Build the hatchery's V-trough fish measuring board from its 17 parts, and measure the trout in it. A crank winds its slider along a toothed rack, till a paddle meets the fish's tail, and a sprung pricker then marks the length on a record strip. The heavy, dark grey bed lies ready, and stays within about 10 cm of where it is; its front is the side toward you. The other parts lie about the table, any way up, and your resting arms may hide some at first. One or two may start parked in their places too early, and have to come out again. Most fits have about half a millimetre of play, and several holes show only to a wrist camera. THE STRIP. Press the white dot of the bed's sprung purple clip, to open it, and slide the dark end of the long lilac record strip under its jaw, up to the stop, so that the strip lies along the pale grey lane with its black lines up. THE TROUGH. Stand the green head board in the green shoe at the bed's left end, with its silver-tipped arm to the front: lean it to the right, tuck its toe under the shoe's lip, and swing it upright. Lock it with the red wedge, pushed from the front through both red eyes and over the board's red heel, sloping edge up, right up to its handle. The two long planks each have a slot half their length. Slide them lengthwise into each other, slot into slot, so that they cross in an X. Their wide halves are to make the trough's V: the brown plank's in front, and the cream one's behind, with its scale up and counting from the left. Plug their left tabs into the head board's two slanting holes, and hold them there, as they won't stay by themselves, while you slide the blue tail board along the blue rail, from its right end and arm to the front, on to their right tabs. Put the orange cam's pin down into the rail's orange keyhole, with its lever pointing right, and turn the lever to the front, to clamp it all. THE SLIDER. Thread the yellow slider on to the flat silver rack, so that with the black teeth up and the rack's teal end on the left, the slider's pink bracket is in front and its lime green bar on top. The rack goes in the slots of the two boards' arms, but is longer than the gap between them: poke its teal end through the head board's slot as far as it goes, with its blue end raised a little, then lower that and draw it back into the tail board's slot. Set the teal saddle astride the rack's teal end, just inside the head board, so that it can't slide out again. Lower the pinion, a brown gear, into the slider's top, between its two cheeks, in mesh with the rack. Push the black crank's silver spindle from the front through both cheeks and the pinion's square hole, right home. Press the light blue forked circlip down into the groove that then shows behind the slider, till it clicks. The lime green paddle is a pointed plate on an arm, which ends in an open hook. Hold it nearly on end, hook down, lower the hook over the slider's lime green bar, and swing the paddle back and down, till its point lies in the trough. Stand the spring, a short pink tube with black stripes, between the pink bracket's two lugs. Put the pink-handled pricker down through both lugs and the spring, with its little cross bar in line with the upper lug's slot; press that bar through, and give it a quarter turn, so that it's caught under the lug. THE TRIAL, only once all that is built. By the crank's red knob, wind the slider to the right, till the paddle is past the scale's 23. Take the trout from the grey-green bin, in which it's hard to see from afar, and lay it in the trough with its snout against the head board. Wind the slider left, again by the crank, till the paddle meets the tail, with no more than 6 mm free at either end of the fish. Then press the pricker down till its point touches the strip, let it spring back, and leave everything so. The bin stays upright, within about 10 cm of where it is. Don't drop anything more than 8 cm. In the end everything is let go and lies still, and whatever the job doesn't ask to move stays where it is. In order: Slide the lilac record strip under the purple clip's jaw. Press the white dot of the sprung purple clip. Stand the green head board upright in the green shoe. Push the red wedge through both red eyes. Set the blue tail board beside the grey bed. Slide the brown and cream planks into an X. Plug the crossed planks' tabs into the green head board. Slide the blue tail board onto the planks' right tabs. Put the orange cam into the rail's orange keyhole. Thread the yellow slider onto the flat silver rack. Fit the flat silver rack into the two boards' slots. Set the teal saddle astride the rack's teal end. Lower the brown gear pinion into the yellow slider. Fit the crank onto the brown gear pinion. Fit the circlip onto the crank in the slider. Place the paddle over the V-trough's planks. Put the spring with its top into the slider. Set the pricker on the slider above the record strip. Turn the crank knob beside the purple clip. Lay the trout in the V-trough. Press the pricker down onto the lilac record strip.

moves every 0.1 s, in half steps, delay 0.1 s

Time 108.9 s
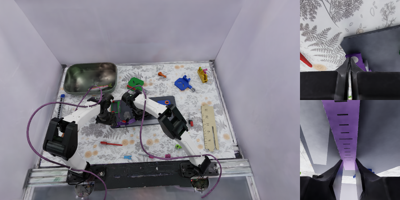C561 R501739353520598507463501593024 L449735336499600498518503598000

R495500478504518504490 L504502508
R495498478504516504490 L504502508
R493496476504518506490 L504502508
R493496472502518506490 L504502508
